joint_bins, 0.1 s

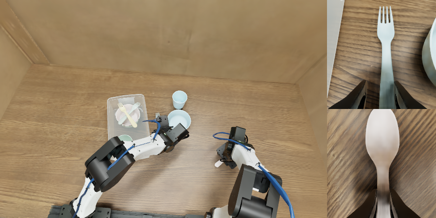R joints -15 96 47 -31 6 37, 285 -341 16, 13 -14 -98, -78 -62 -1, 14. L joints -46 124 81 -27 -35 -55, 383 -22 25, 59 19 -78, 26 -96 -4, 31. Camera 19 -40 924, 48 1 -88, 7 -100 2

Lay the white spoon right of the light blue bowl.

130 124 133 123 129 127 0 126 119 134 114 128 129 89
